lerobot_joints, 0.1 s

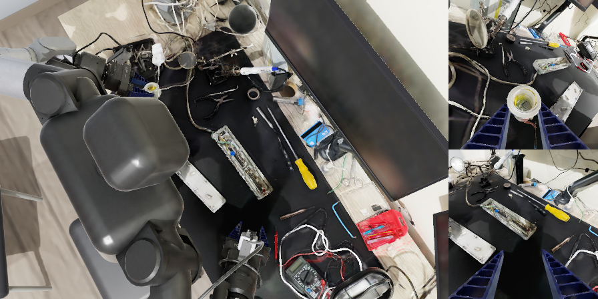R joints 57 -77 -4 -136 13 -12 -39, 215 -232 157, 61 61 -50, 71 -71 0, 58. L joints 52 56 2 -109 -21 -42 11, 179 289 113, 69 -61 -38, -41 -77 49, 39. Camera 92 -287 1471, 13 21 -97, 85 -52 0
{"right_j1.pos": 57.2, "right_j2.pos": -76.7, "right_j3.pos": -4.1, "right_j4.pos": -135.8, "right_j5.pos": 13.1, "right_j6.pos": -12.4, "right_j7.pos": -39.5, "right_grip.pos": 56, "left_j1.pos": 52.1, "left_j2.pos": 55.7, "left_j3.pos": 2.0, "left_j4.pos": -109.3, "left_j5.pos": -21.4, "left_j6.pos": -41.6, "left_j7.pos": 10.9, "left_grip.pos": 37}

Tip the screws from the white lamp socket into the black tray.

{"right_j1.pos": 57.2, "right_j2.pos": -76.7, "right_j3.pos": -4.1, "right_j4.pos": -135.8, "right_j5.pos": 13.1, "right_j6.pos": -12.4, "right_j7.pos": -39.5, "right_grip.pos": 57, "left_j1.pos": 52.6, "left_j2.pos": 59.3, "left_j3.pos": 3.4, "left_j4.pos": -104.8, "left_j5.pos": -16.2, "left_j6.pos": -44.2, "left_j7.pos": 4.0, "left_grip.pos": 0}
